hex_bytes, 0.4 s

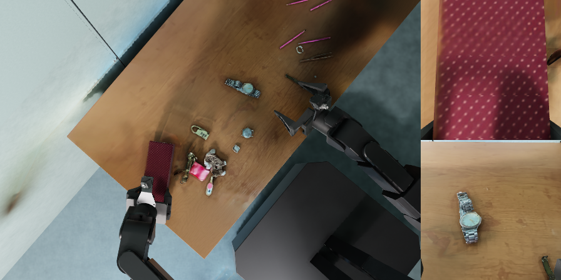R 213 896 191, -71 38 60, 65 -1 76, 99. L -152 956 -53, 9 84 53, 99 -2 -14, 69. Camera 981, 0 100 9, 100 0 0

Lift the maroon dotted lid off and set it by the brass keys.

80080080080080080003067394E6F1A607F94745CE
